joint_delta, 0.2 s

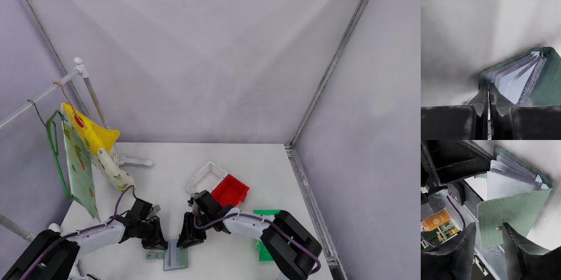R joints 45 101 53 -8 -39 49, 167 45 75, -14 75 -64, 7 -64 -77, 30. L joints -24 85 30 -16 27 -38, 175 121 15, 8 -54 -84, 15 -83 54, 0. Camera -59 -36 893, 68 -3 -73, -1 -100 3

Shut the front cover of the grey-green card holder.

R522529520534514518499 L493497498499486492500
